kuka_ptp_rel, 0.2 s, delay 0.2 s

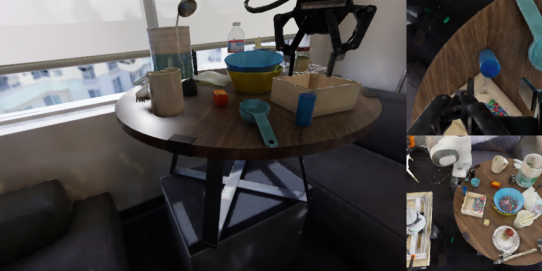R joints 10 -25 7 -137 0 113 77, 403 114 102, 1 -3 -100, 86 51 -1, 59. Camera 209 485 181, 73 -49 -47, -58 -81 -6

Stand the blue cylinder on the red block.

PTP_REL {A1 -0.14, A2 -0.09, A3 0.31, A4 -0.15, A5 0.03, A6 0.24, A7 0.10}
